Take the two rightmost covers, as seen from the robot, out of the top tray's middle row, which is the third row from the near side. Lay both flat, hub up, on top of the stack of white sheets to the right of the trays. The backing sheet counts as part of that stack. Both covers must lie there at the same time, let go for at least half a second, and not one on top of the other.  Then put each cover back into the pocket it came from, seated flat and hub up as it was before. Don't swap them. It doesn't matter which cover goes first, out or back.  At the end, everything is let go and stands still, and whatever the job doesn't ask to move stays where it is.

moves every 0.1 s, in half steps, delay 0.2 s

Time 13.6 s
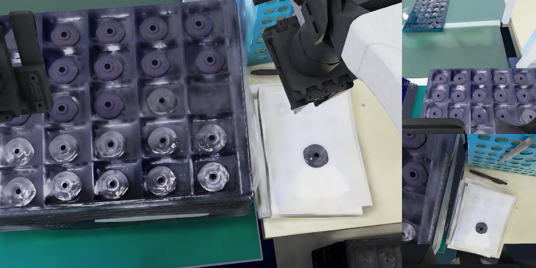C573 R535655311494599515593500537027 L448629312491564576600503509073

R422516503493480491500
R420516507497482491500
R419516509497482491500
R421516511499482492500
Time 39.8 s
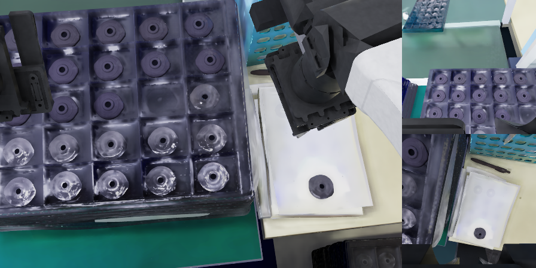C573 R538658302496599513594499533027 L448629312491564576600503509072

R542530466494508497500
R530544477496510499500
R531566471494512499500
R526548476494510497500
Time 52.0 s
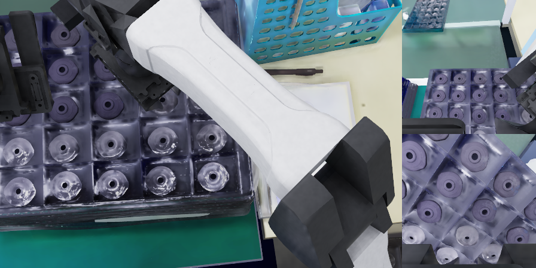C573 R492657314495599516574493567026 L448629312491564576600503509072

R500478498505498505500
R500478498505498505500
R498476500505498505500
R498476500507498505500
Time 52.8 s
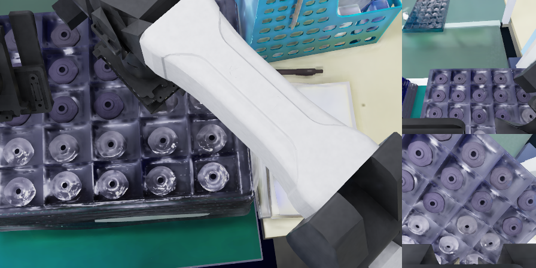C573 R493653313493598518574493567026 L448629312491564576600503509072

hold
hold
hold
hold
hold
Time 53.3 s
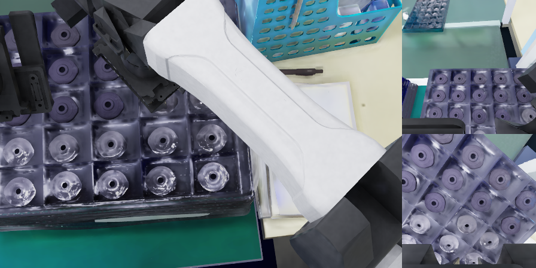C573 R493651313492598519574493567026 L448629312491564576600503509072

hold
hold
hold
hold
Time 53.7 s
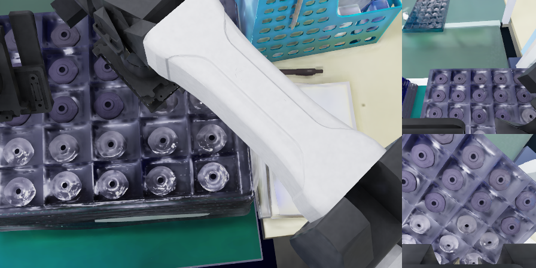C573 R493651313492598519574493567026 L448629312491564576600503509072

hold
hold
hold
hold
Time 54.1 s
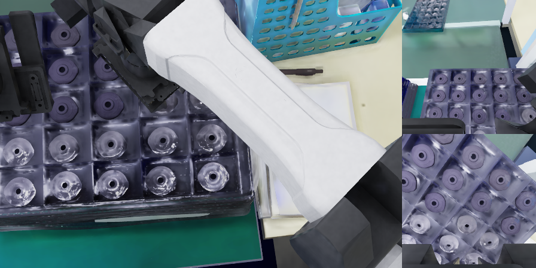C573 R493651313492598519574493567026 L448629312491564576600503509072

done
